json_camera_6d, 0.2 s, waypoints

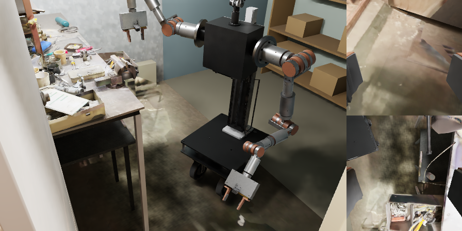R -211 -437 1729, 8 91 41, -88 26 -40, 72. L 285 424 1479, -50 86 -7, -74 -38 56, 72. Base. Head 0 2. Camera 788, 0 -83 -56
{"right": {"position": [-0.211, -0.437, 1.729], "rotation": [0.468, 0.328, -0.821, -0.880, 0.258, -0.399], "gripper": 0.072}, "left": {"position": [0.285, 0.424, 1.479], "rotation": [-0.457, -0.332, -0.825, -0.738, -0.376, 0.560], "gripper": 0.072}, "base": [0.000, 0.000, 0.000], "head": [0.000, 0.041]}

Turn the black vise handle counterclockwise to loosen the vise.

{"right": {"position": [-0.211, -0.437, 1.729], "rotation": [0.466, 0.328, -0.822, -0.881, 0.258, -0.397], "gripper": 0.072}, "left": {"position": [0.285, 0.424, 1.479], "rotation": [-0.458, -0.332, -0.825, -0.738, -0.375, 0.561], "gripper": 0.072}, "base": [0.010, 0.003, 0.005], "head": [0.000, 0.041]}
